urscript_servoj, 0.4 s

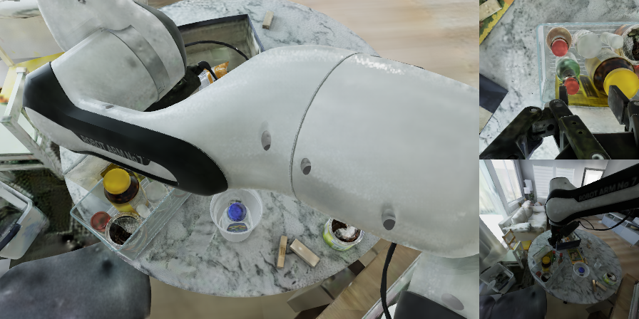R joints 51 23 -38 -92 15 112 -4, 625 216 279, -1 0 -100, -24 97 0, 45. Camera 255 295 848, 33 -31 -89, -64 -77 3
servoj([0.8858, 0.4081, -0.6586, -1.6144, 0.2581, 1.9592, -0.0732])
rq_move(124)

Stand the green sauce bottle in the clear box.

halt
